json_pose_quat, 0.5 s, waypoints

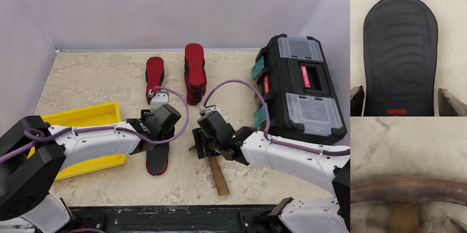R 243 -133 22, 46 11 -88, 24 -97 1, 65. L 317 47 36, 69 -2 -72, -3 -100 0, 57. Camera 0 -7 694, 49 -1 -87, -1 -100 0
{"right": {"position": [0.243, -0.133, 0.022], "rotation": [0.026, -0.962, -0.118, -0.243], "gripper": 0.065}, "left": {"position": [0.317, 0.047, 0.036], "rotation": [0.007, 0.927, -0.015, 0.375], "gripper": 0.057}}

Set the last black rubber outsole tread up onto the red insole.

{"right": {"position": [0.242, -0.134, 0.021], "rotation": [0.025, -0.964, -0.118, -0.239], "gripper": 0.012}, "left": {"rotation": [0.007, 0.928, -0.015, 0.371], "gripper": 0.090}}
